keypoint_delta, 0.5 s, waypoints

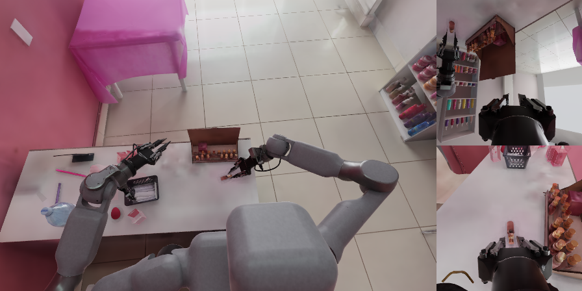R 48 1028 318, -65 73 -22, -31 0 95, 26. L -219 767 382, 60 31 74, -77 -2 63, 21. Camera 1045, -1 90 43, 100 1 0

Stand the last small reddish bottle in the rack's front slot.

R500502500492499526508499477 L500500500504500497497500503
